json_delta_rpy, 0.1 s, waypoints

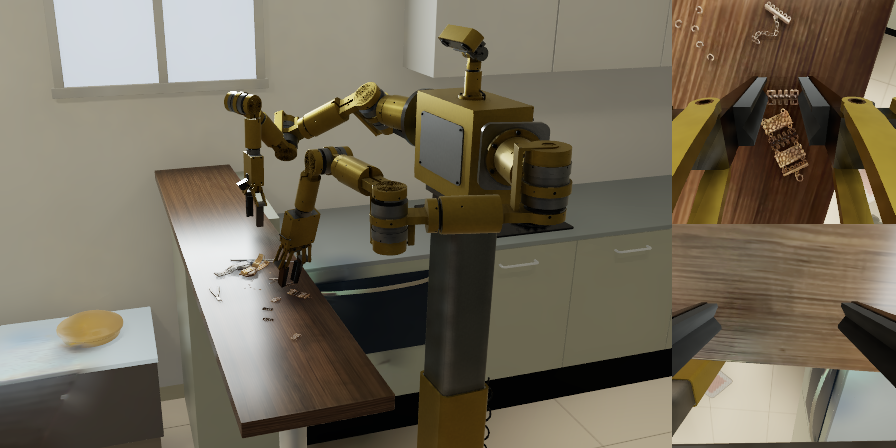R 433 -454 44, 2 1 -100, 5 -100 -1, 91. L 447 -41 27, 9 -33 -94, -97 -25 0, 26. Camera 946 1674 835, -33 -88 -34, -94 35 0

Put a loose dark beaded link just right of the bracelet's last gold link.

{"right": {"position": {"x": 0.2, "y": -0.2, "z": 0.1}, "rotation": {"roll": -0.1, "pitch": -0.1, "yaw": 0.0}}, "left": {"position": {"x": 0.3, "y": 3.5, "z": -5.7}, "rotation": {"roll": 0.3, "pitch": 0.1, "yaw": 0.0}, "grip": 0.21}}
